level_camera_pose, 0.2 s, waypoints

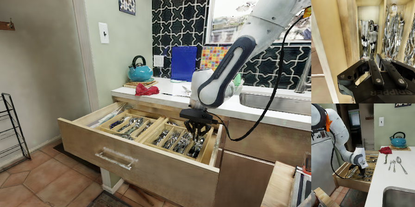R 202 430 654, -1 100 -1, -86 0 52, 14. Camera 298, 0 34 94, 100 0 0
R550607413499600499414500552014

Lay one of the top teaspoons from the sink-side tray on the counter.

R550608413500600500415500552015
